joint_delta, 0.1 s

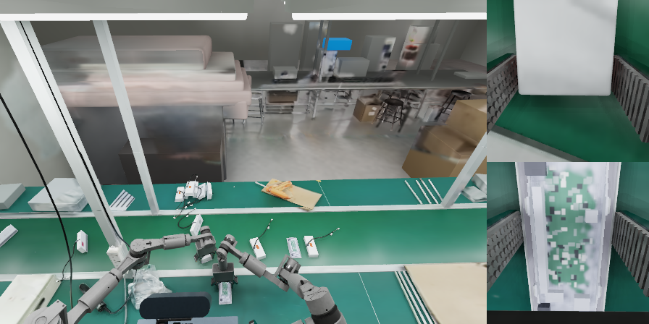R joints -45 98 58 -91 28 112 60, 381 -66 13, 11 1 -99, 5 -100 0, 61. L joints 1 101 -3 -45 -82 75 -96, 542 43 7, 19 8 -98, 41 -91 1, 61. Camera -276 -141 1229, 82 -2 -57, -3 -100 0

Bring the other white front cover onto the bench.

R501500501505504498496515 L500500500500500500500511
